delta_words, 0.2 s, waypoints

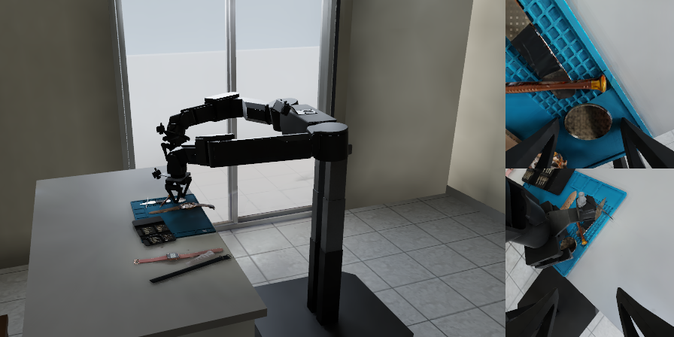R -323 671 1970, -8 75 -66, -80 35 49, 62. L -287 790 1836, 0 100 1, 28 -1 96, 62. Base. Camera 805, 0 34 94, 100 0 0

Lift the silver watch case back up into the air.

R right 0 open 1 L down 3 near 1 tipaway 0 close 6 B500500501
